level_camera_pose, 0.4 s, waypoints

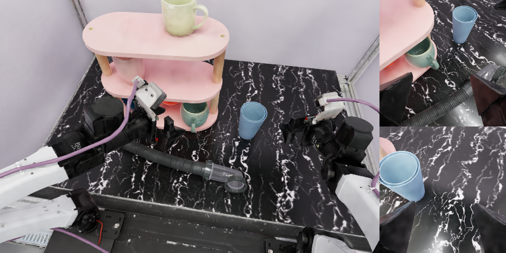R 322 604 418, -22 29 93, 97 1 23, 86. L -50 524 376, 75 23 62, 64 -1 -77, 87. Camera 767, 0 83 56, 100 0 0
R580651355478529593597501523086 L487631344575523562564499423087

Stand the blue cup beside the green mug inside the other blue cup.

done
